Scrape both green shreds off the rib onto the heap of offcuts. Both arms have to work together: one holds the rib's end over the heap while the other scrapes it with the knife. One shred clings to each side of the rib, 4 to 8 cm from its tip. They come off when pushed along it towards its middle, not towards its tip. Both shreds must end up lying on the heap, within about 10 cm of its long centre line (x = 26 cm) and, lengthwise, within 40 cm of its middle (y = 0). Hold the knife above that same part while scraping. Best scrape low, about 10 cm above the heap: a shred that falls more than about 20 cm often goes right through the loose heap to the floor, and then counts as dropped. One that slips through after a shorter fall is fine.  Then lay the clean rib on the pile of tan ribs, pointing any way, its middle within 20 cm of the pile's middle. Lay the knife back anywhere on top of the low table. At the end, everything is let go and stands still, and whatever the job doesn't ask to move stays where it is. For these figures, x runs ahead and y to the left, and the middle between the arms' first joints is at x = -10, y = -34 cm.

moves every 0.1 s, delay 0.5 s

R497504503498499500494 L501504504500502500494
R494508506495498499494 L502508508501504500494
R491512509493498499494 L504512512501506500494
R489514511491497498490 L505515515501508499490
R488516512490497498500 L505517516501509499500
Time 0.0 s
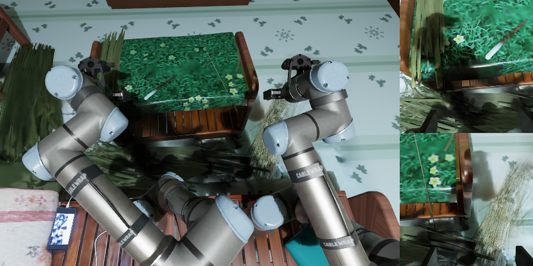C563 R572672374497589546600501505087 L420667369495588548600502506087

R487516512490497498500 L505517517501509499500
R487517512490497498493 L505518517501509499494
R487517512490497498500 L505518517501509499500
R487517512490497498500 L505518517501509499500
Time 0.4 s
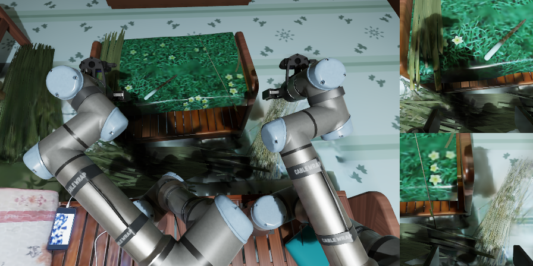C563 R571673375497590543600500506082 L420668370496587548600502503082

R487516512490497498500 L506518517501509499500
R487516512490497499500 L506517517501509499500
R487516512490497499500 L506517517501509499500
R487516512490497499493 L506517517501509499494
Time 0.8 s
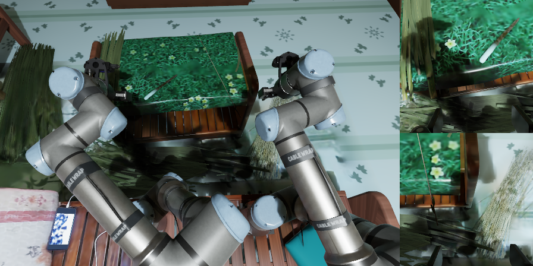C563 R568677378498593536600499509077 L421672374501587549600502496077

R487517513490496498493 L505518517501509499494
R487517513490496498493 L505518517501509499494
R486517513490496498490 L505518517501509499490
R486516512490497498500 L505518517501509500500
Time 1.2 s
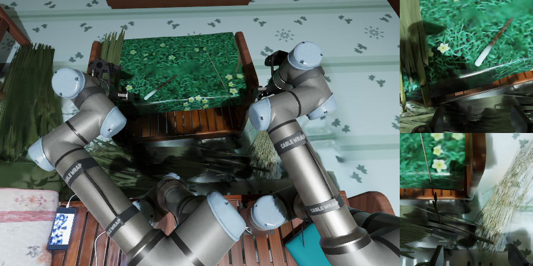C563 R565681381499596528599498511075 L422677378505587550599501489076

R486516512490497498500 L506517517501509500500
R487516512490497498493 L506517517501509500494
R487516512490497498500 L506517517501509499500
R487516513490497499500 L506518517501509499500
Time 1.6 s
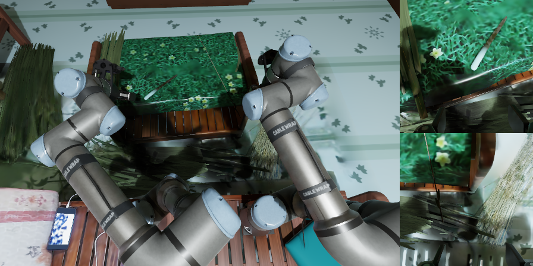C563 R562686384500598519599498514069 L423681382509586550598500481070

R487517513490497499500 L506518517501509499500
R487517513490497499500 L505518517501509499500
R487517512490497498500 L505518517501509499500
R487516512490496498494 L505518517501509499494
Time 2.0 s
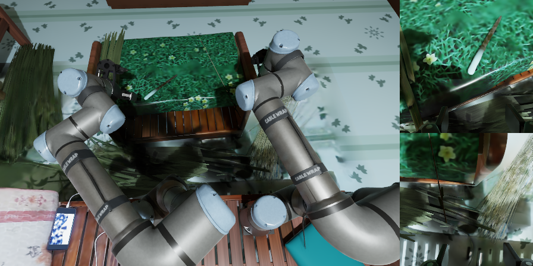C563 R559689386501599512599497516065 L424684386513586550597500475066

R487516512490496498494 L506518517501509499494
R487516512490496498494 L506517517502509499494
R486516513490497498490 L506517517502510499490
R486517513490497498500 L506517517502510499500
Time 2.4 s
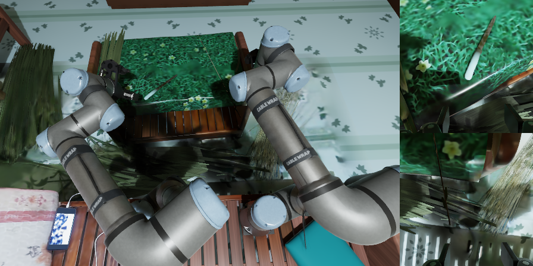C563 R556693389502600504598497519061 L426688390517585550595500468064

R486517513490497498500 L506518517501509499500
R487517513490497499493 L506518517501509499493
R487516512490497499500 L505518516501509499500
R487516512490497499500 L505517517501509500500
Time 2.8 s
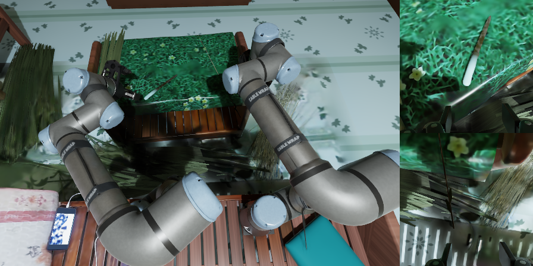C563 R552698392505600495597497523056 L427693394522584549592500460059

R487516512490497498500 L505517517501509500500
R487516512490497498500 L505516516501509500500
R488515512491497498500 L505515516501508499500
R490513510492497499500 L504512513501507499500
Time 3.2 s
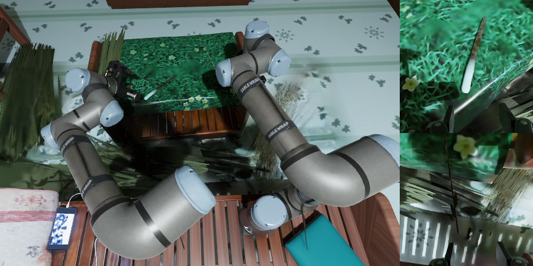C563 R549702395507599486597497525051 L428697399526584548588499453054

R491512509493497499493 L504511512501506499494
R491511508493498499493 L503510511501506500494
R492510508494498499493 L503509511501506500494
R492509507494498499490 L503509510501505500490
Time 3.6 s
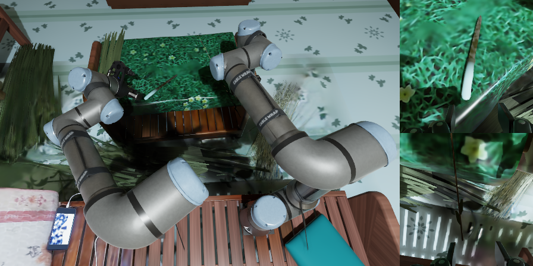C563 R546706398509597478596498528048 L429701402530583546584500447051

R492508507495498499500 L503508510501505500500
R493508506495498499500 L503508509501504500500
R494507506496498499500 L502507508501504500500
R494506505496499499500 L502506507501504500500
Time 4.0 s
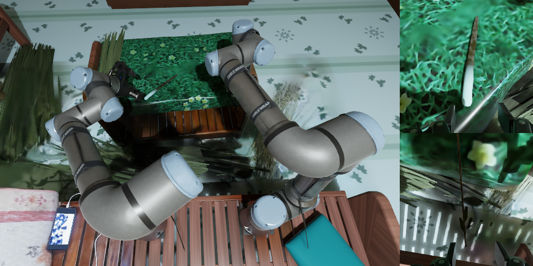C563 R544709400510596472595498530045 L430704405533583545581499442049

R495506505496499500500 L502505507501504500500
R495505504497499500500 L502505506501503499500
R496505504497499500500 L501504506
R496504504 L501504505500502499500
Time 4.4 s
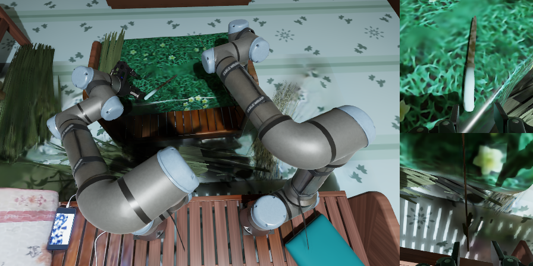C563 R542711401512594469595499531039 L430706407535583545579500439042

R496504503498499500500 L501503505
R497503503498499500500 L501503504500502500500
R497503503 L501503504
R497503503498499499500 L501503503
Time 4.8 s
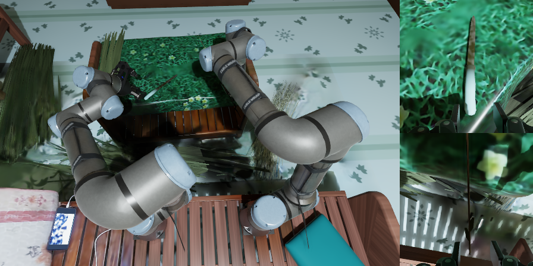C563 R541712402513593465595499532038 L431708409536582544577500436041

R497503503 L501503503500502500500
R497503502498499499500 L501502503
R497503502 L501502504
R497503502498500500500 L501502504501502500500
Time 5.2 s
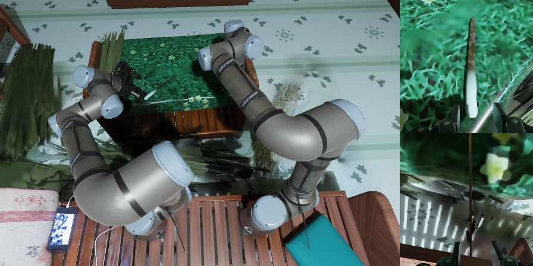C563 R540713403513592464594500533038 L431709410537582543576500435041

R497503503 L501502504
R497503503498500500500 L501502504
R498503503 L501502503501502500500
R498502502 L501502503
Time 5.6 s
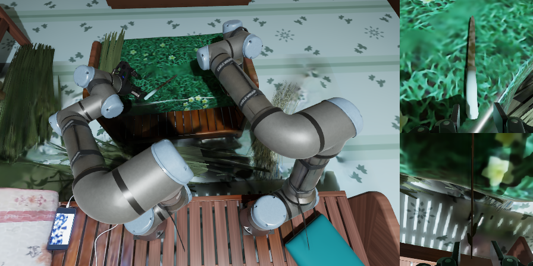C563 R539714403514592463594499534038 L431710411538582543575500434041

R499501501 L501502502
hold
hold
hold
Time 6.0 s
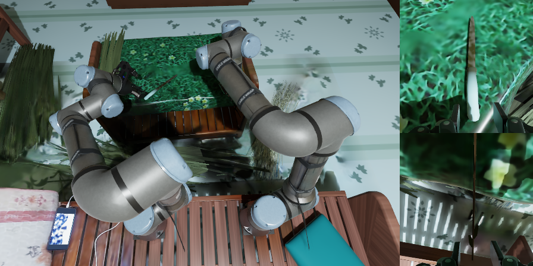C563 R539715404514591461594500534038 L431710411538582543575500433041

hold
R499504503 L503503504
R498507506 L507506508
R497510508 L510509511
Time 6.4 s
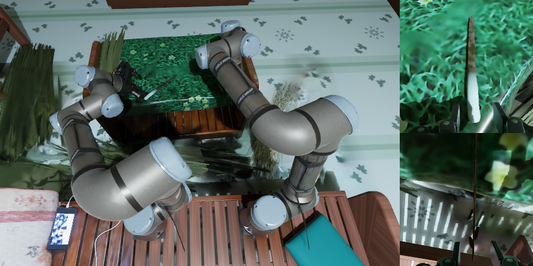C563 R539715404514591461594500534038 L432711412539582543574500433041

R497512509 L512511513
R497510507 L510509510
R497510507500500500493 L510510510
R498509507500500500493 L509510509
R498509507500501500493 L509510509
R498509507 L509510508
R498509507 L508510508
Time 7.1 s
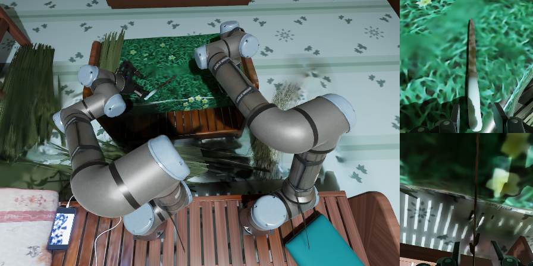C563 R538717406514591460594500534038 L434713414539581543574500432041

R498508506 L508509507
R498507506 L507508506
R499506505 L506508505
R499505505 L505507505
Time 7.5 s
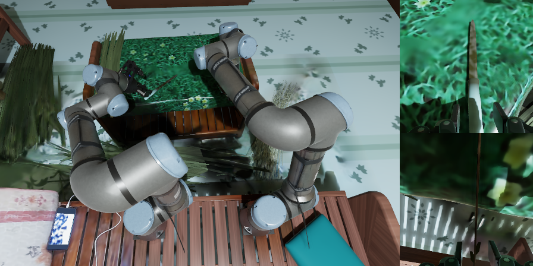C563 R537720407514591460594500534032 L436715417539581543574501432041

R499505504 L504507504
R499505504 L504507504
R499504504 L504507503
R499504504 L503506503
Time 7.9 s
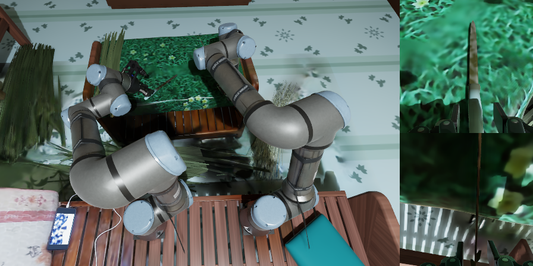C563 R537722409514591460594500533031 L438717419539581543574501432041

R500503503 L503506502
R500503503 L503506502
R500503503 L502505501
R500503502 L502505501
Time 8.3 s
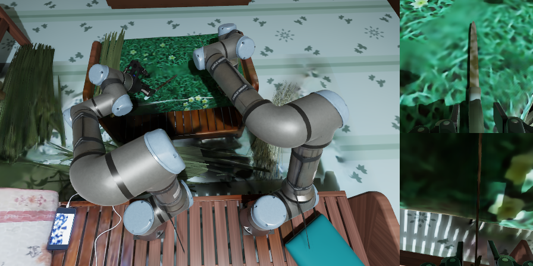C563 R536723410514591460594500533031 L439718420539581543574501432041

R500502502 L502504501
R500503501 L501504500
R500503501 L501504500
R500504501 L500505499
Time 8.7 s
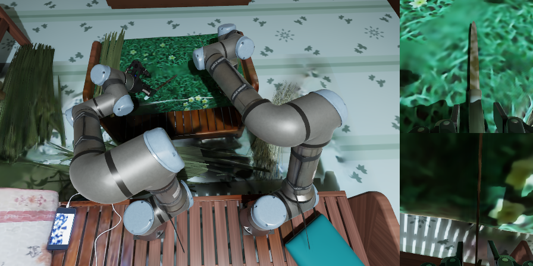C563 R536723410514591460594500533031 L440719421539581543574501432041

R500504500 L500505499
R501505500 L500505499
R501504500 L500504499
R501504500500500500494 L500504499499499500495
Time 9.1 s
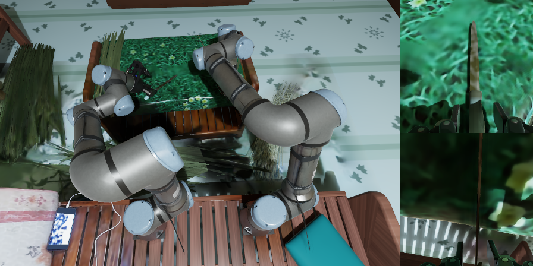C563 R536724411514591460594500533031 L440720422539581543574501432041

R501504500500500500494 L500505499499499500495
R501503499500500500494 L500504499499499500495
R501503499500500500490 L500504499499500500490
R501503499 L500503499
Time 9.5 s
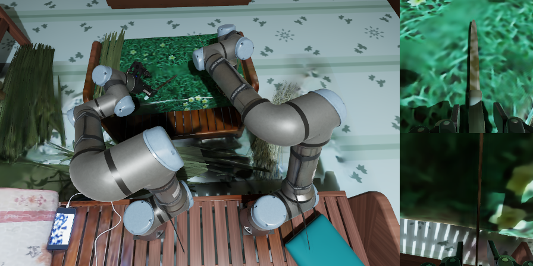C563 R536725411514591460594500533031 L440721422539581543574501432041

R500502499500500500494 L500503499
R500502500500500500494 L500502499
R500501500500500500478 L500502499500500500468
R500501500500500500480 L499501499500500500469
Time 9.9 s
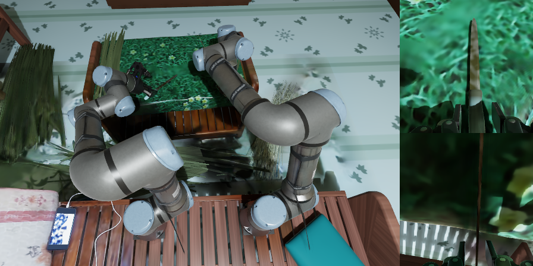C563 R536726411514591460594500533026 L440721422539582543574500433037

R500500500500500500481 L500501500500500500469
R500500500499500500481 L499501500500500500469
R500500500499500500493 L499500500500499500482
L499500500500499500483
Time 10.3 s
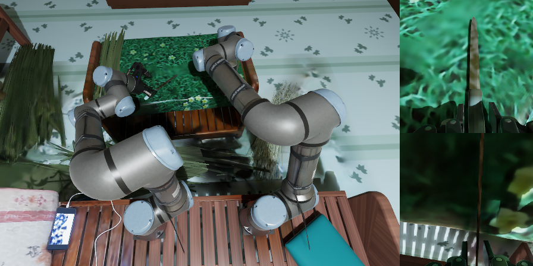C563 R536726411514591460594500533020 L440722422539582542574500433031

L500500500500499500483
hold
hold
hold
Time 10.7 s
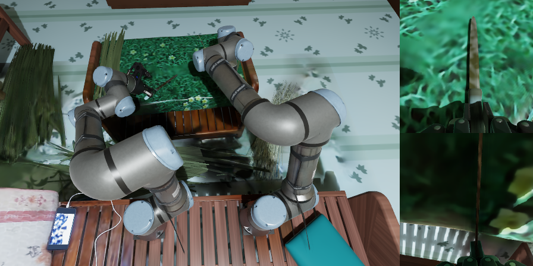C563 R536726411514591460594500533002 L440722422539582542574500432018

hold
hold
hold
hold
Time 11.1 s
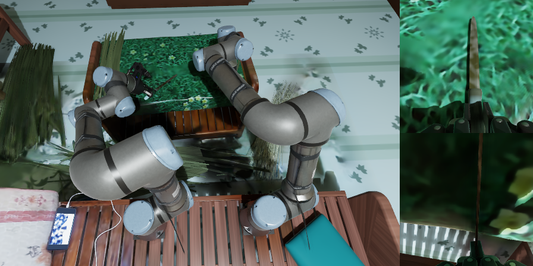C563 R536726411514590460594500533002 L440722422539582543574500433018

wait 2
R500477491 L500477491
R501453482 L500453482
R501444479 L500444479
R500443479 L500442479
R500458484 L501457485
R499472489 L501471490
R499484494 L501483495
R499492496 L501490498
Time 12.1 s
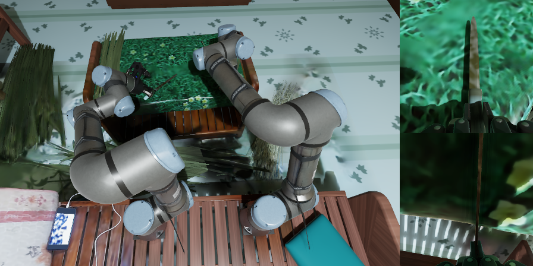C563 R536722409514590459594500533002 L440719420539582542574500433018

R499495498 L501494499
R500497499 L501496500
R500498499 L500497500
hold
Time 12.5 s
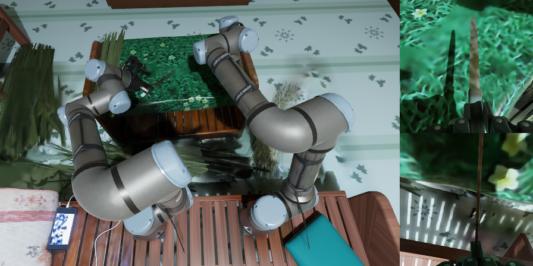C563 R536711405514590460594500533002 L440708416538582542574500433018

hold
hold
hold
hold
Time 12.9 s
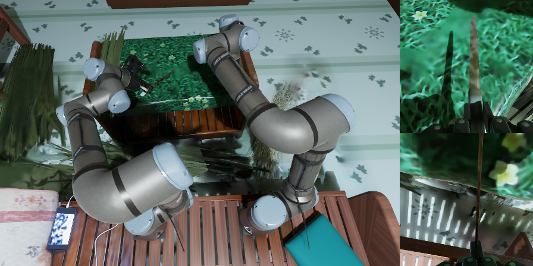C563 R536710405514590460594500533002 L440706415539582543574500433018

R496501495500507500498 L501501496500495500490
R493501490500514500498 L501501491500489500490
R490501486500521500498 L502501486500483500490
R488501482500525500498 L502501482500479500490
R487501481500528500498 L503501481500477500490
R487500480500529500498 L503500480500477500490
